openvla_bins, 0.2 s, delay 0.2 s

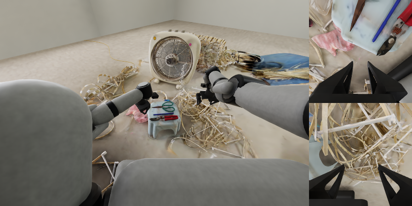R 346 4 758, 0 64 77, 100 -2 2, 89. L -71 51 700, 5 66 75, 54 61 -58, 39. Base. Camera 733, 0 -70 -72

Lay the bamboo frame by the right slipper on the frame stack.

128 128 128 128 128 128 252 116 130 132 131 121 117 113 128 128 128
